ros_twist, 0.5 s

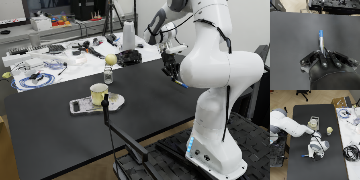R 498 -254 60, -53 -6 -84, -10 100 -1, 17. Camera -427 556 683, 75 -43 -50, -50 -87 0

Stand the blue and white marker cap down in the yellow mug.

twist: {linear: {x: 0.000, y: 0.000, z: 0.001}, angular: {x: 0.00, y: 0.00, z: 0.00}}
gripper: {position: 0.000}
